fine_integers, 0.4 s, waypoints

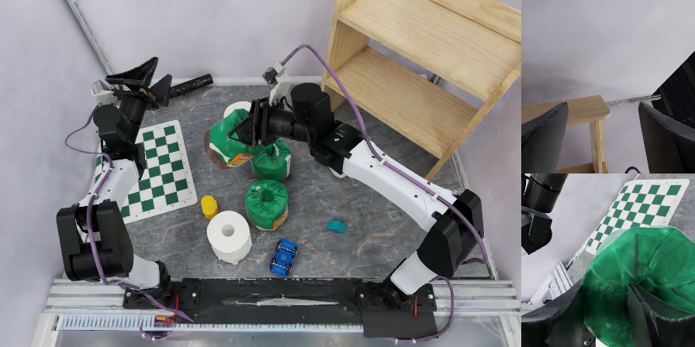R 306 87 321, 42 87 -24, 66 -48 -58, 37. L 455 283 361, 95 -20 24, -20 16 97, 66. Camera -161 11 951, 49 3 -87, 1 -100 -3
30559,8673,32129,-18692,-4527,-9602,3674,45544,28282,36051,10424,9512,10453,6560

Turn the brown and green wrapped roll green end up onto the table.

31132,12726,28717,-19849,-6765,-9583,0,49812,33040,34681,10022,11273,11687,5306
